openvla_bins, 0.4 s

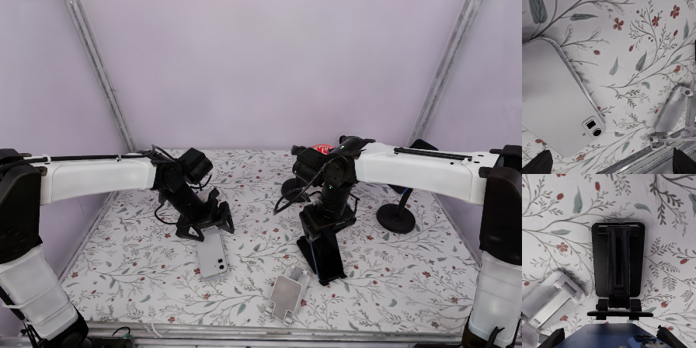R 152 149 672, -3 73 68, 93 -23 29, 72. L -117 154 697, 45 70 55, 89 -29 -35, 94. Camera 668, -2 -76 -64

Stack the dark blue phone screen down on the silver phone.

91 82 95 115 66 185 150 142 116 120 152 220 106 255
